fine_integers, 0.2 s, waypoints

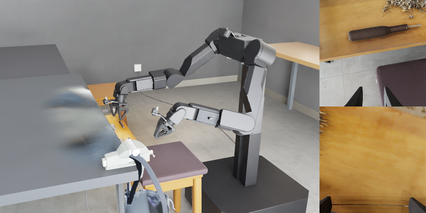R 641 -225 17, 20 6 -98, 26 -97 -1, 79. L 551 196 61, 66 -12 -74, -18 -98 0, 22. Camera 1087 1681 787, -33 -88 -34, -94 35 0
64066,-22455,1748,-30648,-4030,-3283,7879,55116,19647,6064,28645,-2594,10997,2177

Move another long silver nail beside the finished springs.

65304,-20180,5398,-30581,-3887,-4240,7657,55130,19651,6073,28649,-2598,11002,2282
